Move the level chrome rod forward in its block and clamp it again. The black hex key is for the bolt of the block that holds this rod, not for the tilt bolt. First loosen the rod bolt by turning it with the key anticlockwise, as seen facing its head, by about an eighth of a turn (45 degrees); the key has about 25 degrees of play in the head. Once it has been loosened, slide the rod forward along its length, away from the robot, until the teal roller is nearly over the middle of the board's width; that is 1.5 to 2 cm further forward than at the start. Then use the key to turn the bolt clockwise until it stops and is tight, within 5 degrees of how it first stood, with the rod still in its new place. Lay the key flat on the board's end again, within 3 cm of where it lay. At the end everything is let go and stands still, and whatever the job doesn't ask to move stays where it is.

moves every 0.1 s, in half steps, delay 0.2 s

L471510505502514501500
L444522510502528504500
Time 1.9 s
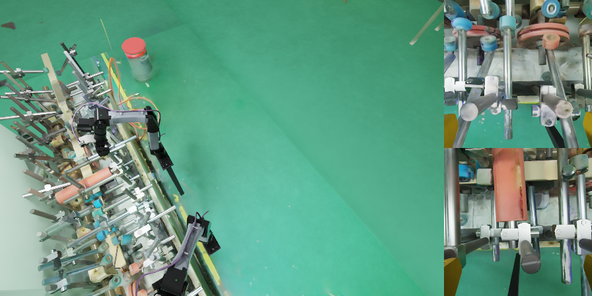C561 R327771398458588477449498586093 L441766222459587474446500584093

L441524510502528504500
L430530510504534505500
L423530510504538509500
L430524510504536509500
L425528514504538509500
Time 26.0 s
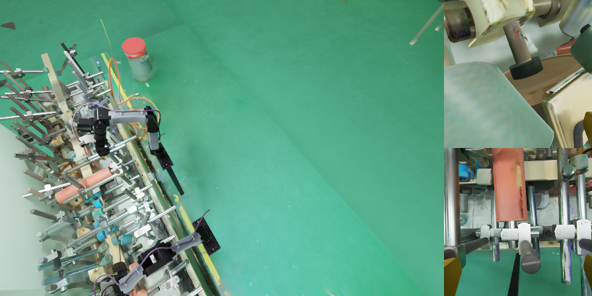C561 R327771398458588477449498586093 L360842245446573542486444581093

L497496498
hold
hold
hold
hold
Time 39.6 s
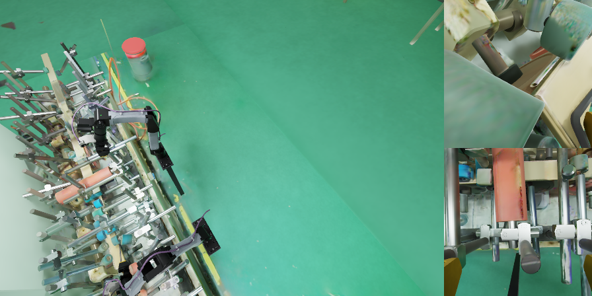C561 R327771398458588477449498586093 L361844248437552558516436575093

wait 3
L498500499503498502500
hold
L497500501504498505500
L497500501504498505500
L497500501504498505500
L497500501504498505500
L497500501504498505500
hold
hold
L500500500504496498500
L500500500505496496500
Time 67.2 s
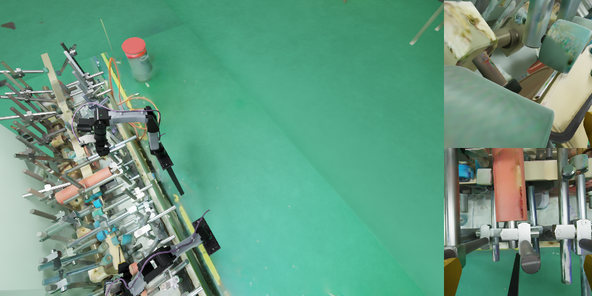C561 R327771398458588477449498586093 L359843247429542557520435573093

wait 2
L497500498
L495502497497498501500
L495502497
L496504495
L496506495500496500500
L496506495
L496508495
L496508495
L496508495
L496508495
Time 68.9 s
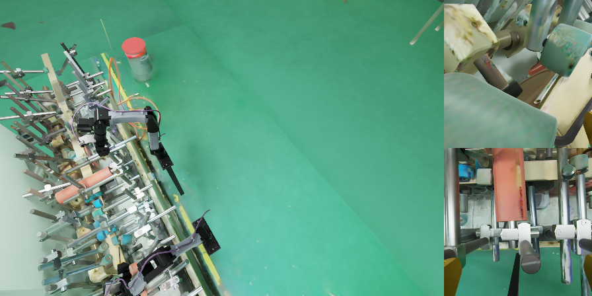C561 R327771398458588477449498586093 L358843246428541556520435574093

L503510502
L503510502
L505510503
L503508502
L503508502
L503508502
L503508502
L504506500502498497500
L505504496
L505502496
L503500495
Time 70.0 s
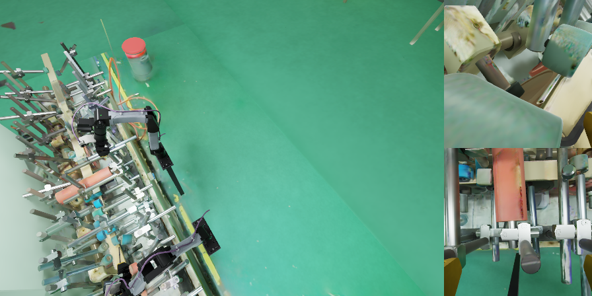C561 R327771398458588477449498586093 L358843246428542555519435574093

L502502497
L503502495
L503504495501498498500
L503506495
L503506495
L503506495
L503506495
L503506495
L503506495
L502504497
L501504498
L502504501
L502504501
L502504501
L500504500
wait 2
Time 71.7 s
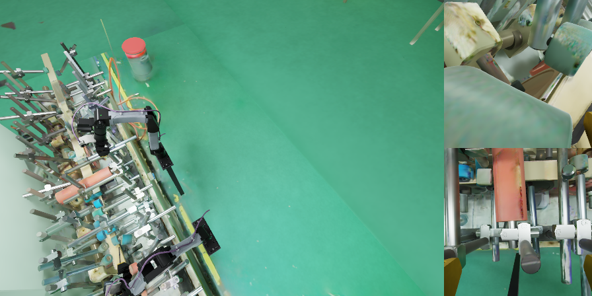C561 R327771398458588477449498586093 L358844246428542555518435574093

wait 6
L501502498
L502502497496500500500
L501502494
L503502492494500499500
L504502490492500497500
L502500489489502498500
L503500488489502498500
L502498485488502497500
L503500483488502497500
L504500482486502496500
L504498482486500496500
L506498480486500496500
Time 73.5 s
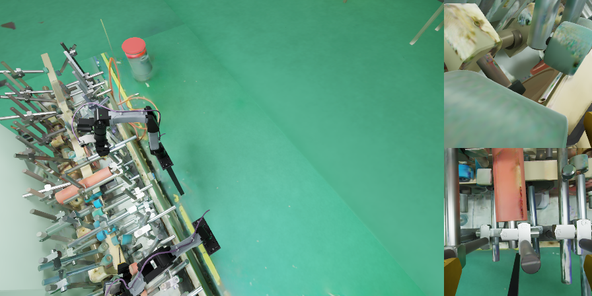C561 R327771398458588477449498586093 L358843246429543556520437575093

L507498478486500496500
L507498478486500496500
L507498478487498494500
L507498478489498495500
L507498478489496495500
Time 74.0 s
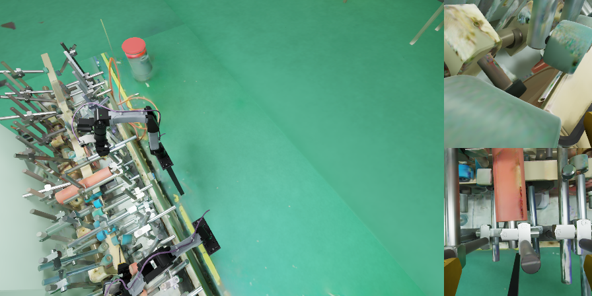C561 R327771398458588477449498586093 L358843246430544556522438576093

L507498478490496496500
L506498480490496496500
L506498480490496496500
L506498480490496496500
L504500482492496497500
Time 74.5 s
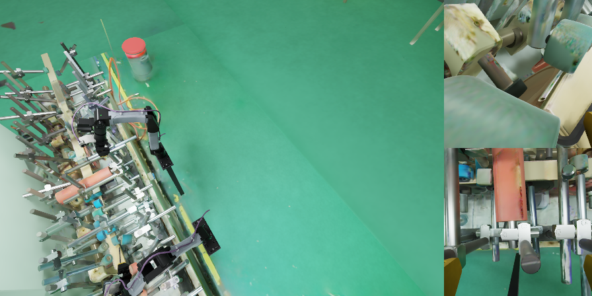C561 R327771398458588477449498586093 L358843245430545556521439576093

L503500483492496497500
L502500485494496499500
L501500487494496499500
L501500487494496499500
L502500485492496497500
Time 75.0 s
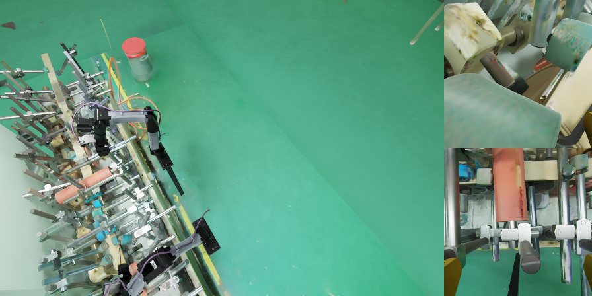C561 R327771398458588477449498586093 L358843245430546555521439577093

L503498483492496497500
L503498481490496496500
L503498481490496496500
L504498479490496496500
L504498479490496496500
L504498479490496496500
L504498479492496497500
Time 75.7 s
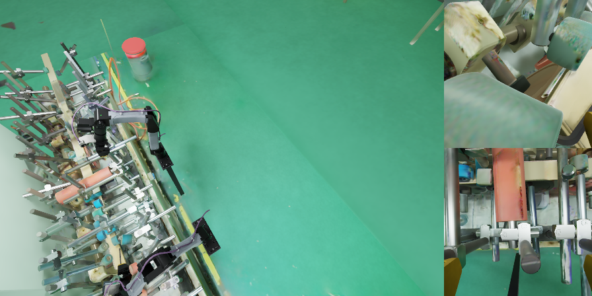C561 R327771398458588477449498586093 L359843244431548555520440578093

L503498481492496497500
L502498482494496499500
L500498486493496500500
L499498487493496500500
L499498487494496501500
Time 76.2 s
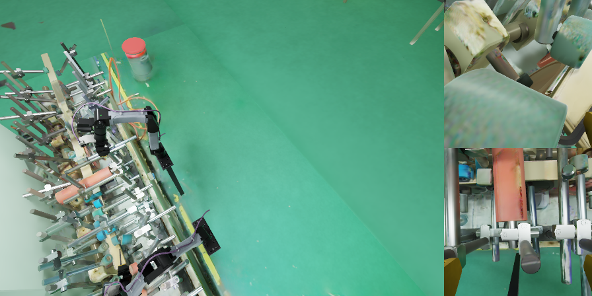C561 R327771398458588477449498586093 L359843243432549554519441578093

L499498487494496501500
L499498487494496501500
L499498487494496501500
L499498487494496501500
L499498487494496501500
L497496493494498501500
L496496500494502501500
L497496498494502501500
L497496498
L496494500
L496490500
L496486500497502498500
L496480500496504495500
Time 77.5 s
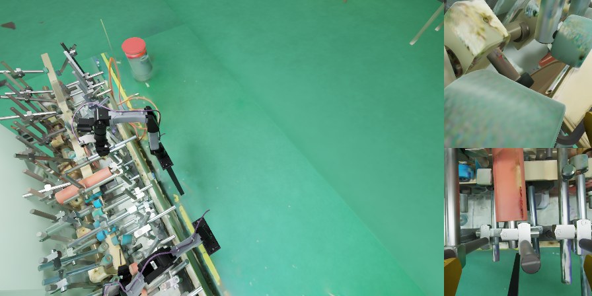C561 R327771398458588477449498586093 L359843243432550554520442579093

L498478499495504492500
L498474503500504493500
L495474511506504499500
L490472515510504504500
L489472517509504508500
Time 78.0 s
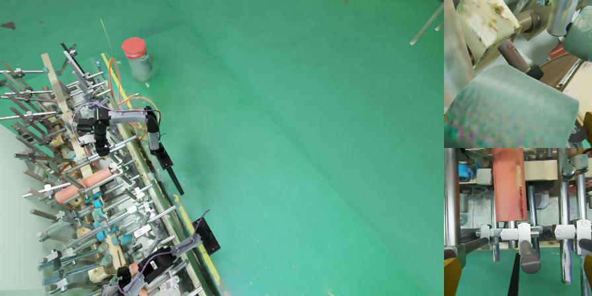C561 R327771398458588477449498586093 L361843240437560549514447583093

L485470517510504511500
L484468518510504511500
L484468518511504512500
L482468517510504511500
L484470518510504511500
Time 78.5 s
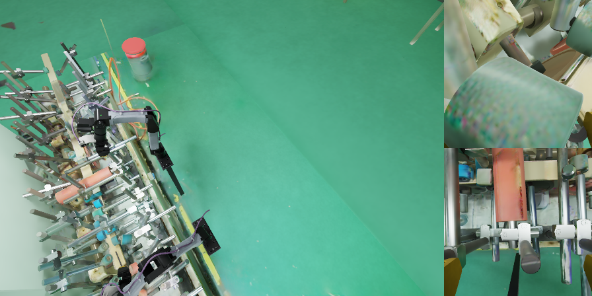C561 R327771398458588477449498586093 L361843240438561549514447583093

L486472515510502511500
L491478511509502508500
L491482506506502506500
L493486503
L494492501
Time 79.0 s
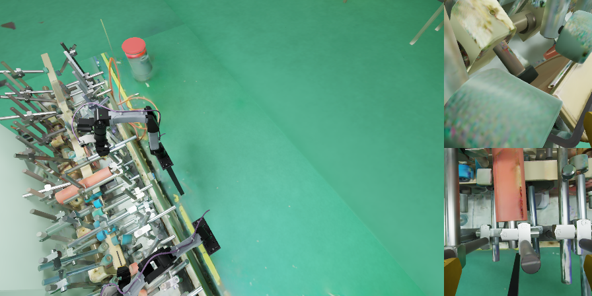C561 R327771398458588477449498586093 L360841241436557552517444581093

L496492502
L496492502
L496494502
L496492502
L499494502500498496500
L503496499499496490500
L511504497497492482500
L513506494495490478500
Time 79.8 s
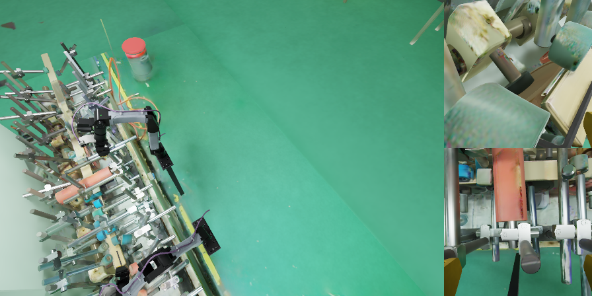C561 R327771398458588477449498586093 L359839241436555553517443580093

L518508490493490474500
L520506487489488472500
L523506486487488468500
L526506488486486465500
L528498489484488466500
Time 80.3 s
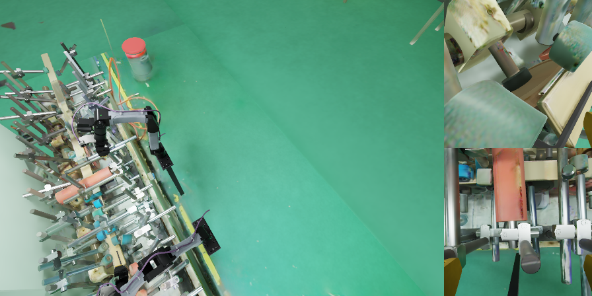C561 R327771398458588477449498586093 L360840242440561552507439579093

L531494489482488465500
L527488486482490472500
L527484484481492474500
L528482485481492474500
L530482486479492473500
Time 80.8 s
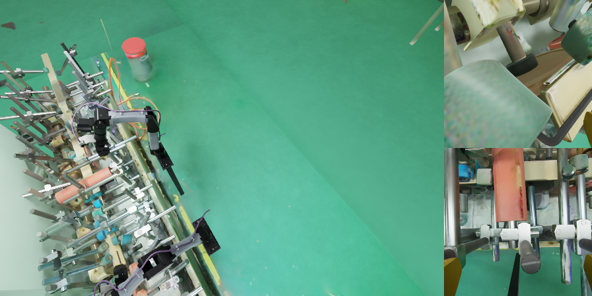C561 R327771398458588477449498586093 L362840243449571548494441581093

L527484486483494478500
L526482485481496481500
L526480481481498481500
L527478479481498481500
L524476480480500483500
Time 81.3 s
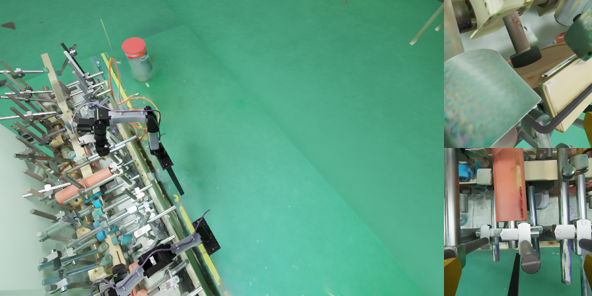C561 R327771398458588477449498586093 L364838243455578544487445583093

L525478483483500485500
L526480485485500486500
L526478485486500489500
L524476484485502490500
L522474483485502490500
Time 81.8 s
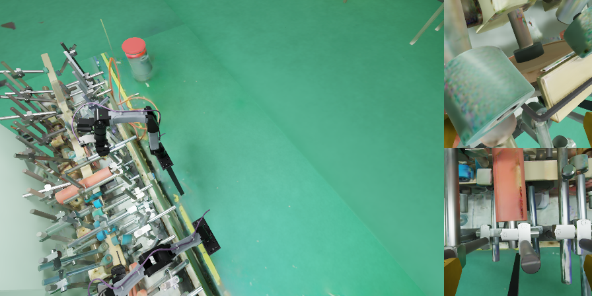C561 R327771398458588477449498586093 L365835242459581542484448584093

L520470484485500493500
L521470485487498494500
L523472486490498494500
L522470488493496493500
L520470487493494493500
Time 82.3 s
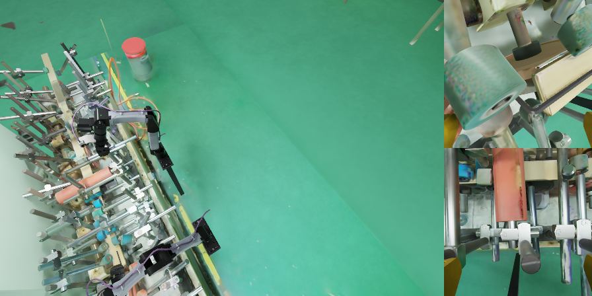C561 R327771398458588477449498586093 L366831242459581542484449584093

L520468487494494494500
L520472487494494494500
L517476487492496495500
L516480489492498495500
L516482489490498496500
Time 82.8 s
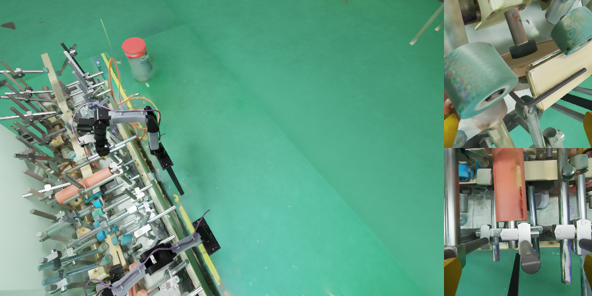C561 R327771398458588477449498586093 L366829242460581542482448583093

L516484486490498496500
L517486487490498496500
L516490489490498496500
L515498491493498496500
L513508494496498495500
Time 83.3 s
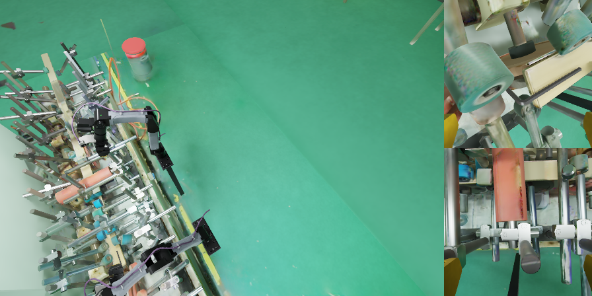C561 R327771398458588477449498586093 L366825241459582540482450585093

L512518496501500494500
L509516496
L505512496
L501512498
L499510502
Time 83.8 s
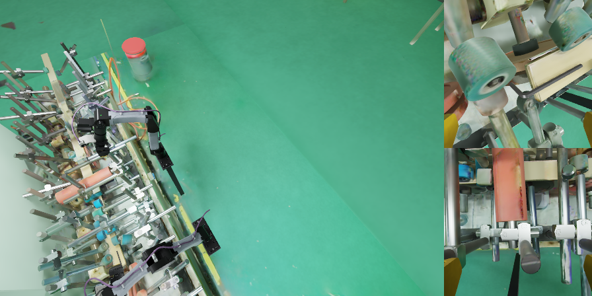C561 R327771398458588477449498586093 L368825241460584538480452585093

L499510502
L499510502
L497510501
L497510501
L497510501
L497508501
L497502501
L496498500
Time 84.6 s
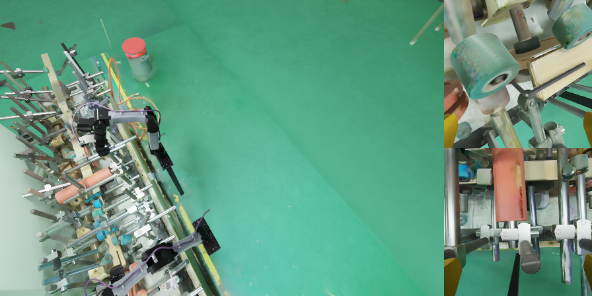C561 R327771398458588477449498586093 L368827241462584539480451585093

L496496500
L496496500
hold
hold
hold
